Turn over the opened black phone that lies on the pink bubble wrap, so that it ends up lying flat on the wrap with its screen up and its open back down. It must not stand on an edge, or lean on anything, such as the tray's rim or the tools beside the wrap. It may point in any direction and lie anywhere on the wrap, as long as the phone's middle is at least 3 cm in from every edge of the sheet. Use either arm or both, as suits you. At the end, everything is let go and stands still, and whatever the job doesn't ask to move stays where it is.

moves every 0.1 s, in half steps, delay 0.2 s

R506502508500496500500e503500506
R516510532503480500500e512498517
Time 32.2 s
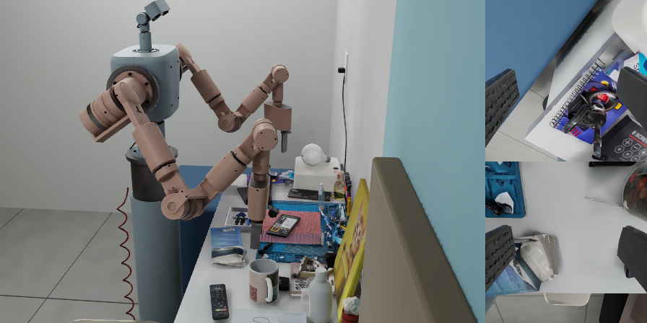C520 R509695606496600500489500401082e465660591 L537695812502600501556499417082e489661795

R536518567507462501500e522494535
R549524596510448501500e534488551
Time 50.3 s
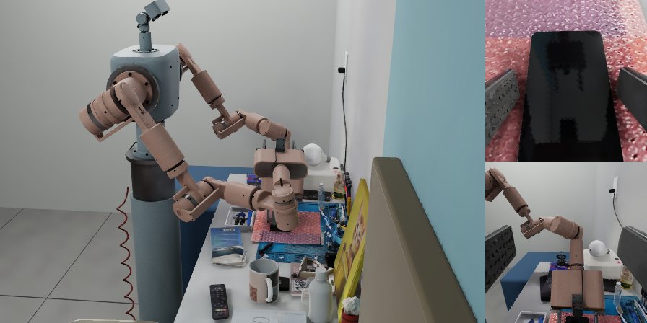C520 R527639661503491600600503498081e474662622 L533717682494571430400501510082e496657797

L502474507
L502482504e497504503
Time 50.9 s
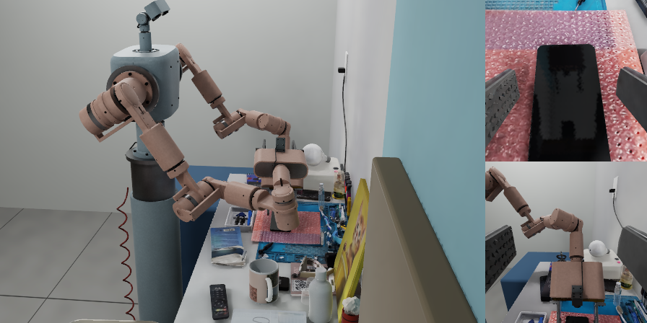C520 R527639661503491600600503498081e474662622 L532710683493570429400501510082e497657798

L502478513
L502482510
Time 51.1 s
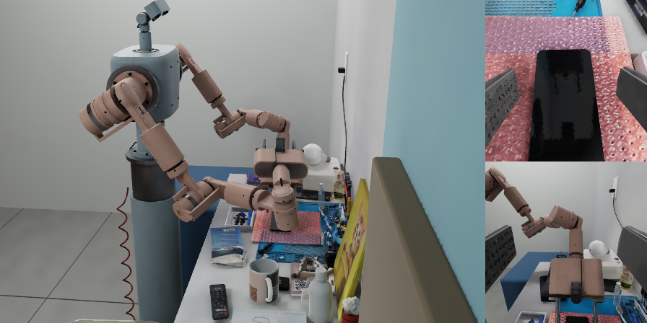C520 R527639661503491600600503498081e474662622 L532708683493570429401500510082e497656799

L502482513
L502478516
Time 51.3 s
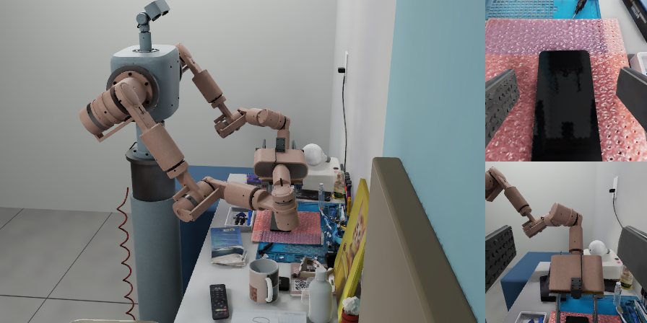C520 R527639661503491600600503498081e474662622 L532706684493570429400501510082e498656800

L503484511
L503494506
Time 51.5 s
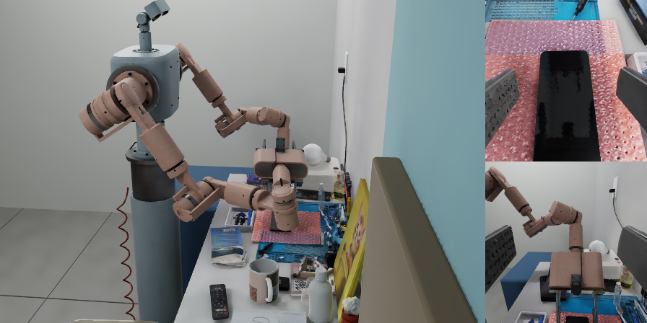C520 R527639661503491600600503498081e474662622 L532704686494570429400501510082e498656802

hold
hold
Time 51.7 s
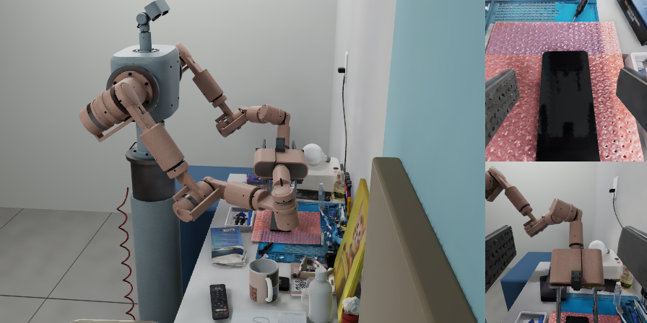C520 R527639661503491600600503498081e474662622 L533702687494570429400501510082e499655802

hold
hold
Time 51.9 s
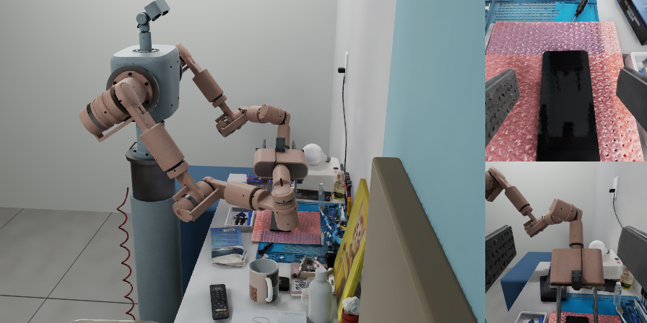C520 R527639661503491600600503498081e474662622 L533702687494570429400501510082e499655803

hold
hold
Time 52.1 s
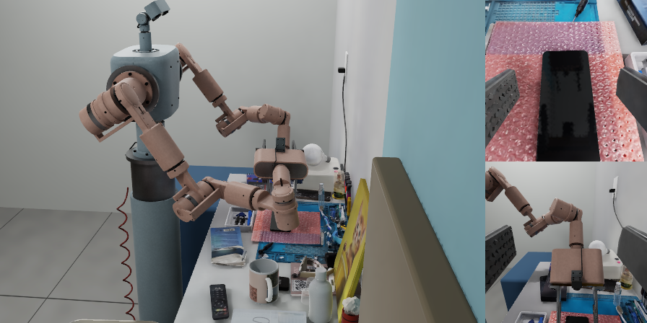C520 R527639661503491600600503498081e474662622 L533702687494570429400501510082e499655803

hold
hold
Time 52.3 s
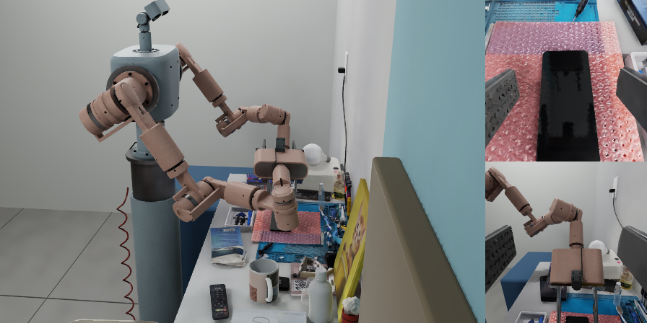C520 R527639661503491600600503498081e474662622 L533702687494570429400501510082e499655803

hold
hold
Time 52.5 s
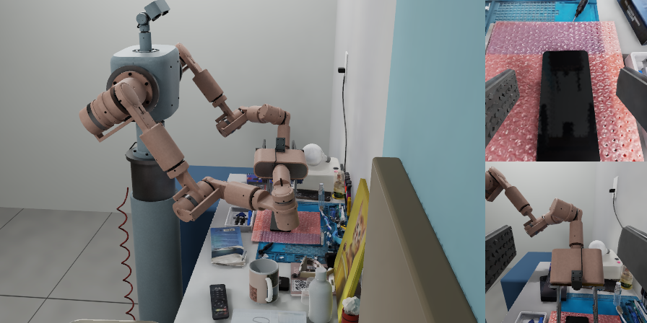C520 R527639661503491600600503498081e474662622 L533702687494570429400501510082e499655803

hold
hold
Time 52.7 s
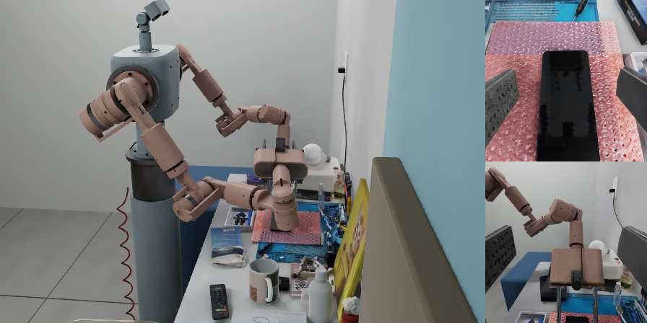C520 R527639661503491600600503498081e474662622 L533702687494570429400501510082e499655803

hold
hold
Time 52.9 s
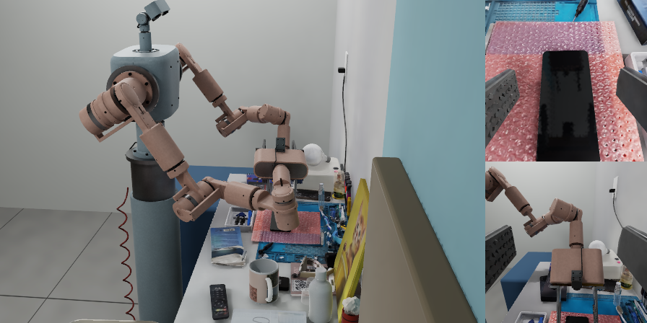C520 R527639661503491600600503498081e474662622 L533702687494570429400501510082e499655803

done
